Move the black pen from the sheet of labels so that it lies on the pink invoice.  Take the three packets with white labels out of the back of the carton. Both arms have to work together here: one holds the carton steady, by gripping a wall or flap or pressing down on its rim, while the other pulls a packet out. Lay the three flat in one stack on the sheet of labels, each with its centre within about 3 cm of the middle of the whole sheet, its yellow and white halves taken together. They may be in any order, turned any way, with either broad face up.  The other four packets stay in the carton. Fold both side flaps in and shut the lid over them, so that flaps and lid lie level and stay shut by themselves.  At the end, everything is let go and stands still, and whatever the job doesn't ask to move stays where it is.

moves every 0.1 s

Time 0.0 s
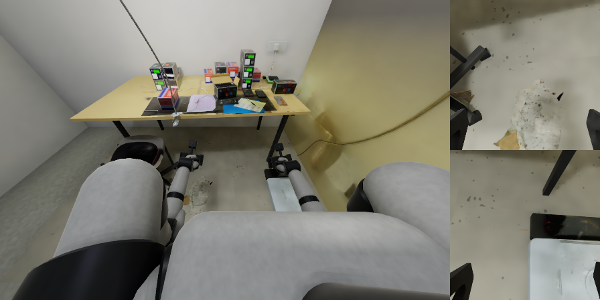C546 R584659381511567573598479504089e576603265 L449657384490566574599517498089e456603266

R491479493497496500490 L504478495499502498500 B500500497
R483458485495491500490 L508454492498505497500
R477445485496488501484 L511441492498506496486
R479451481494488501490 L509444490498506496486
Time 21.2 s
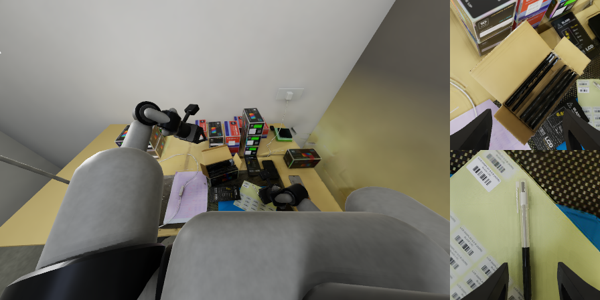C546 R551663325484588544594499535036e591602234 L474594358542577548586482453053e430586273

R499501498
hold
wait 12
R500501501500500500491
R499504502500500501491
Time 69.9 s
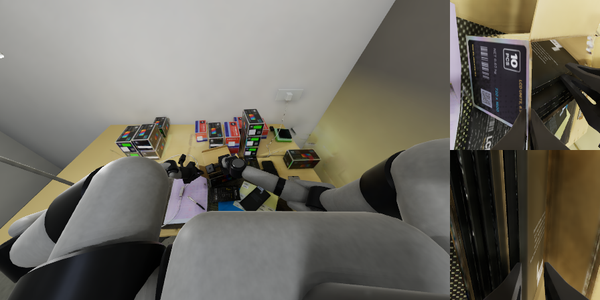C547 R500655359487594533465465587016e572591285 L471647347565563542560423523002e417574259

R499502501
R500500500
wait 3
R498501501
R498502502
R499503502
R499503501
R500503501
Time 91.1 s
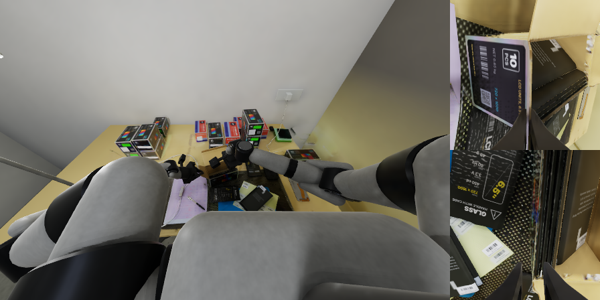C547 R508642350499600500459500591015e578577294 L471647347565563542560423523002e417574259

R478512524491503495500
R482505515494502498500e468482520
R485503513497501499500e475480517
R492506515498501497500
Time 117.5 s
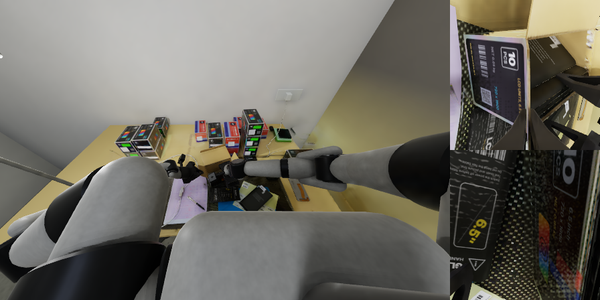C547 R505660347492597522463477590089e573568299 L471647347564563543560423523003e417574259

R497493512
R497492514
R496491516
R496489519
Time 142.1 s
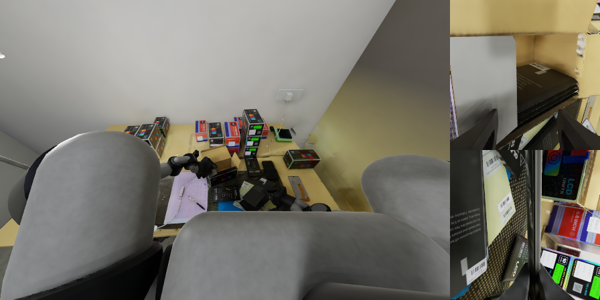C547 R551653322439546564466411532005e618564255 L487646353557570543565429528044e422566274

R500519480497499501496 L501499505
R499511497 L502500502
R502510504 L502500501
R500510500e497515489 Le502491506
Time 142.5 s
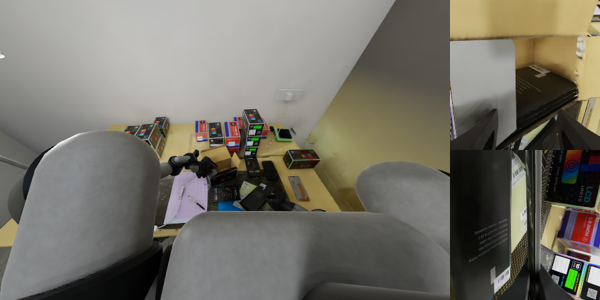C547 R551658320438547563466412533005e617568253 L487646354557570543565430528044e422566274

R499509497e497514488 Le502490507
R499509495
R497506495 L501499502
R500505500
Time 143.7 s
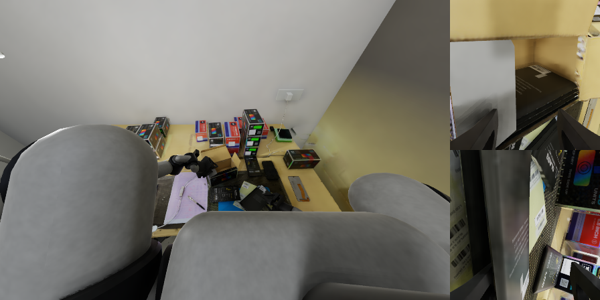C547 R551663319438547563467412533054e615576247 L487646354557571543566430528044e422562277

hold
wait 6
R509498492
R517497483
R516485486497501499500
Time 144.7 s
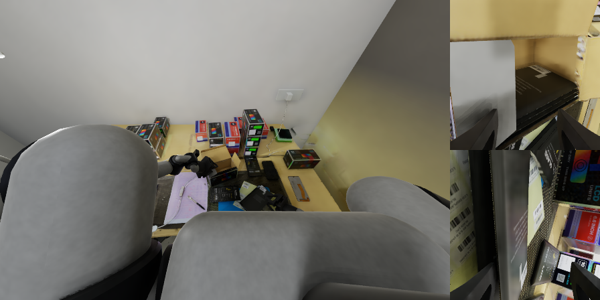C547 R554661316438546563467411533055e617573246 L487646354557570543566430528044e422562277

R506474490493501499500
R501473497494501498500e513468505
R503474509495501496489e510471508
R499476511492502497489 Le501493504
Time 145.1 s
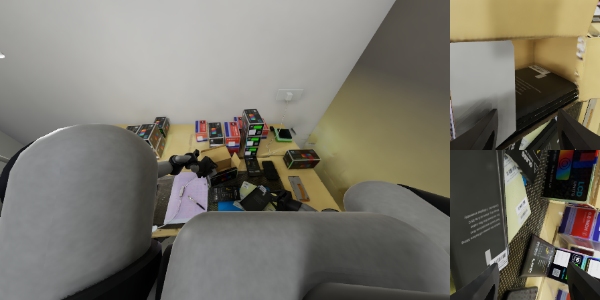C547 R554650317439552560467415541046e622562247 L487646354557570543565430528044e422562277

R496480509493501498494 Le501492505
R497486522495501498490
R493494529493502498489
R489492533494502499494
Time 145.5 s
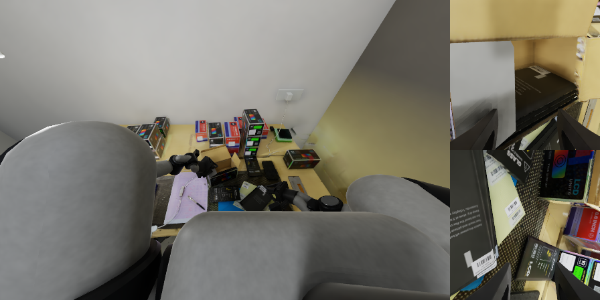C547 R551646323441559555465420549032e622558250 L487646354557570543565430528044e423560278

R489491536496502499490
R490494536495502498490
R489494536494502499495
R488492537495502499490
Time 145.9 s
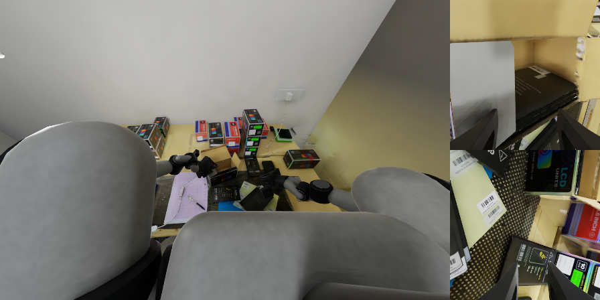C547 R546643338444566551464426557019e619567253 L487646354557570543565430528044e423560278

R488492538495502499489
R487492537494502500495
R487492538495502499490
R487492538495501499490
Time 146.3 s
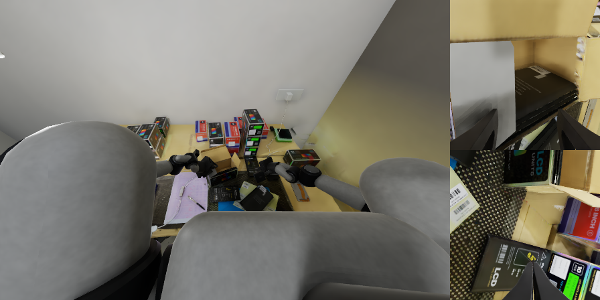C547 R541641352447571546464432564000e613575260 L487646354557570543565430528044e423560278

R486492536494501500500
R483496534494502500500 L492495499506504502500e496488499
R478500532494502499500 L484490498511508504500e492481495
R480502522495501499500 L481490498510507505500
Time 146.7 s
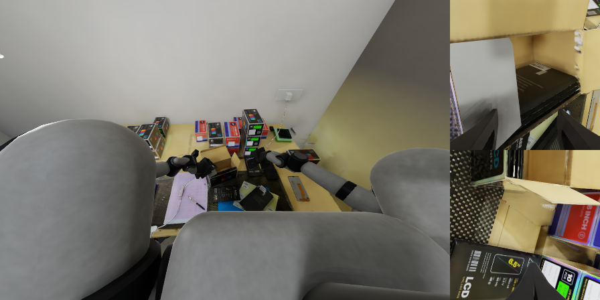C547 R535641364448575541466438571000e604581269 L484646353558568545569430519044e421557277

R478507517495501499500 L478488501511506505500
R476514517494501498500 L481486498513509505500
R479512512495501499500 L484490497509506505500
R475506509497500500500 L481491500510506505500
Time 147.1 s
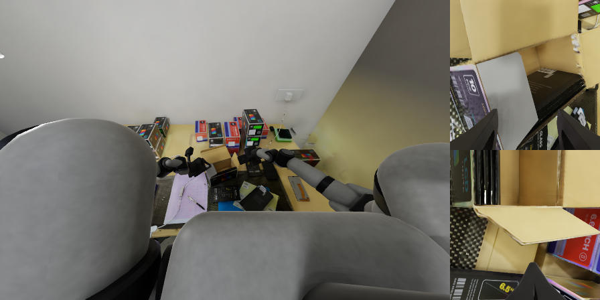C547 R526645370450578536466443575000e596585276 L477642353558564550574432501044e418552274

R475508510496501499500 L482489501514510506500
R473502501496501499500 L479493502516511507488
R471491493 L479495506516510507488
R473494490 L482500508515510507483
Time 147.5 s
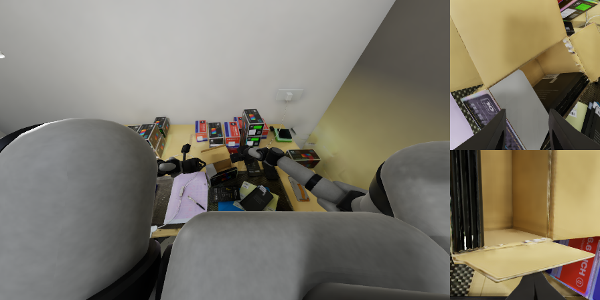C547 R518645370451580534466447578000e591587279 L472639355561558554577440478032e417550272

R475503489 L481503509515510507490
R478512489 L483505508515510507484
R480517490 L485504511515510507489
R489520494 L488502512515510506484
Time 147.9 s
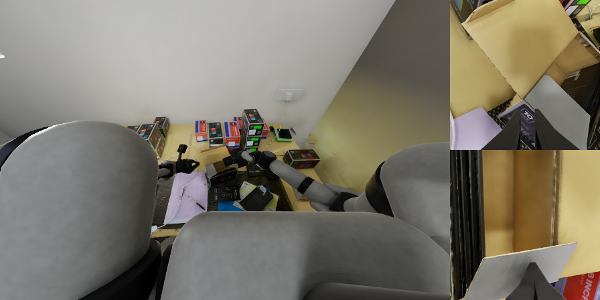C547 R509647367450580534466446577000e587590279 L464641358563553557578456455010e417552272

R494520495 L488502512515510506490
R498512497 L487505513515511506500
R498506496 L488508515515511506500
R500499489500499499500 L490513520515510506500
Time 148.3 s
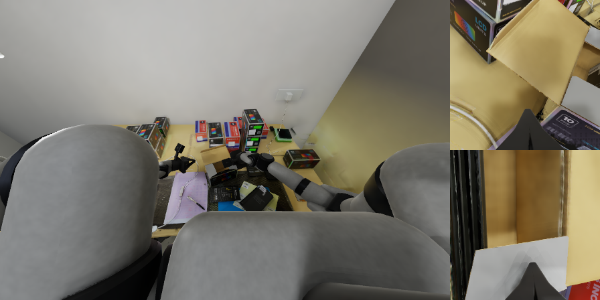C547 R508650367451579535467445577000e586591278 L457644366567545559572479434000e420560274

R501491483501500499500 L493518524515510505500
R502494485 L499513516509507503500
R508501481503502497500 L503514516508507503500
R510504471506504496500 L500516524512509504500
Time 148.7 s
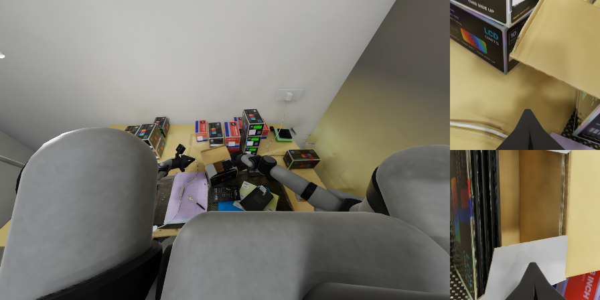C547 R509647361453578540467442574000e590591274 L454649375571540558564496424000e429571281

R504506473504502498500 L498513519508505502500
R505512477503502498500 L520508507501503499500
R506510482507504497500 L529503508e508506503
R501507483504502499500 L514498509e503503501
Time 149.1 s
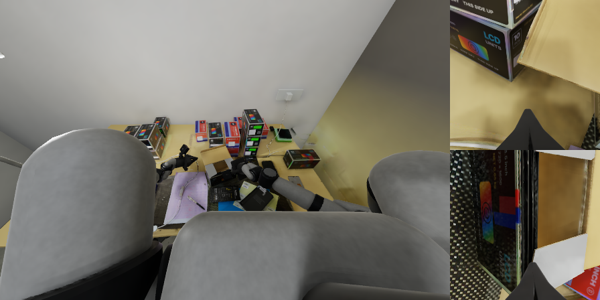C547 R511648354456576548468437571000e594592268 L458653378573538556561499421000e438577286

R498516488501501499500 L509495508
R499515499 L507498505
R498516500502501499500 L509498505
R495514497502501500500 L509497505
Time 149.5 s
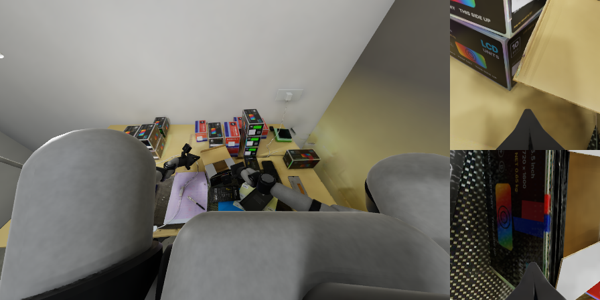C547 R511654352458575551469435570000e592594266 L462653380573538557562499422000e438578286

R496510496 L507497504
R497507498 L506495504
R498505501e498498505 L506495505
R498505502 L507495505
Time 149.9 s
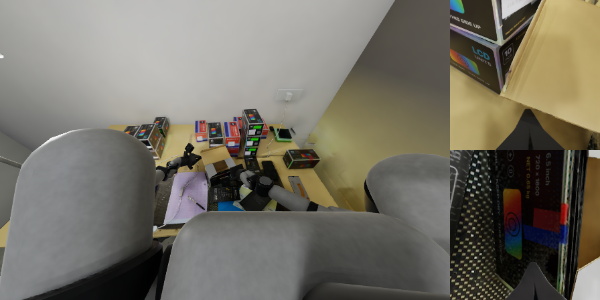C547 R510657351458575551469435569000e591595266 L465653380573538557562499421000e439578287

R498503503 L505495506
R497503504 L507495505
R498502503 L505495504
L503496503
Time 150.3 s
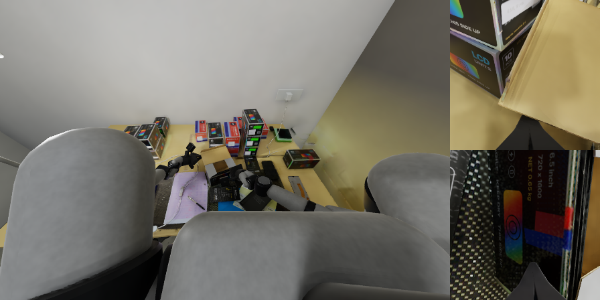C547 R509658352459575551469435570000e590595267 L466653381573538557562499421000e439578287

L502496503
L500496502
L500496502
L501496502
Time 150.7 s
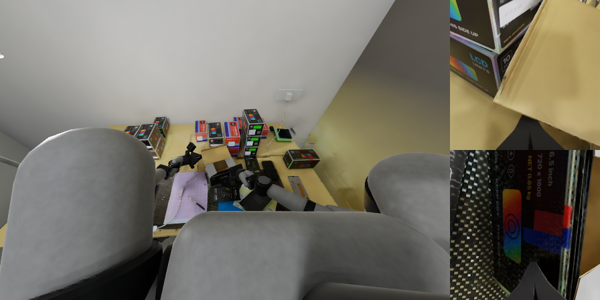C547 R509658352459575552469435569000e590595267 L467652382573538557562499421000e439577287

L500497502
L499498501
hold
hold
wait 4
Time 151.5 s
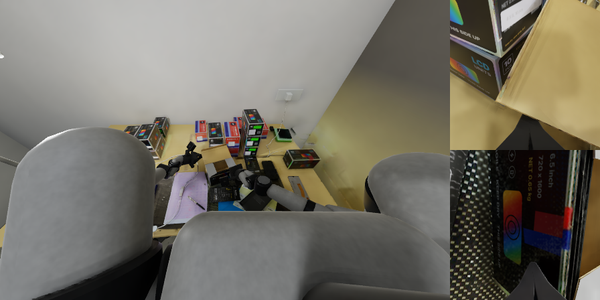C547 R509658352458575552469435569000e589595267 L467652382573538557562499421000e438577287

L501493497
L502485495
L502479491500501500500
L502477489501502501500
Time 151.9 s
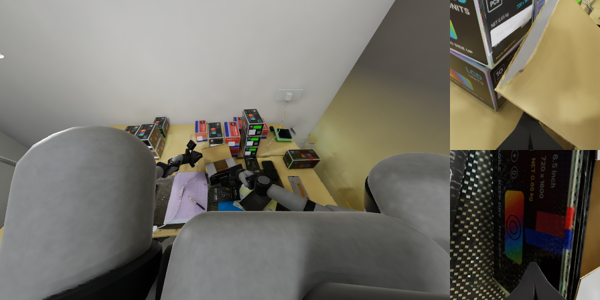C547 R509658352458575552469435569000e589595267 L469647380574538556561498421000e433573284

L504479484501505501500
L505480480500506500500
L507484477500507500500
L508487475501507501500
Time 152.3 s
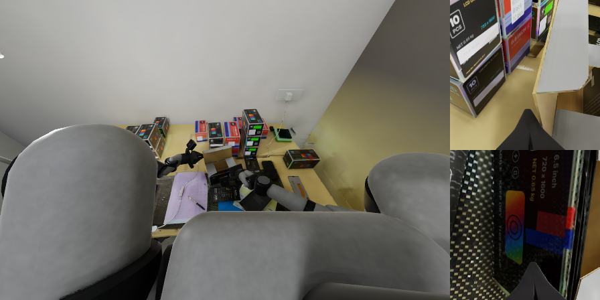C547 R509658352458575552469435569000e589595267 L472639370578538549553499415000e425565279

L509492473501506501500
L510494472501505500500
L510500473
L510506473
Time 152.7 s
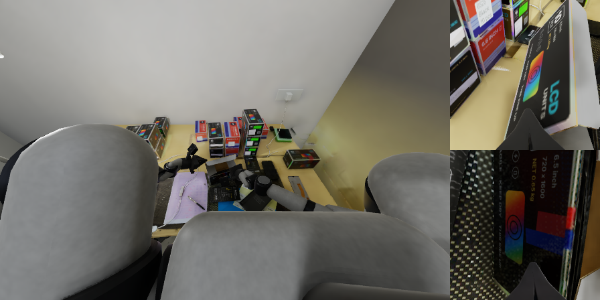C547 R509658352458575552469435569000e589595267 L477637360581538546549499413000e421561275

L510513474500498500500
L509519475500495500500
L508523478499495500500
L507523483499496500500
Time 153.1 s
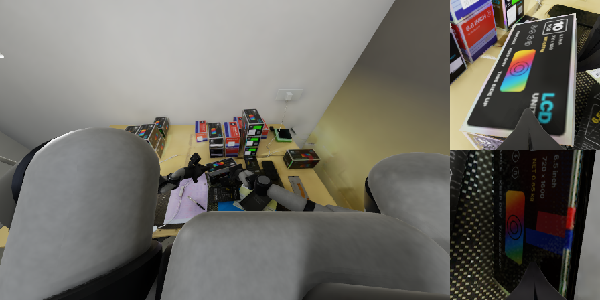C547 R509658352458575552469435569000e589595267 L479644352577539551555499417000e420563272

L505517491e502516493
L506514494e503516495
L503512497
L503511498
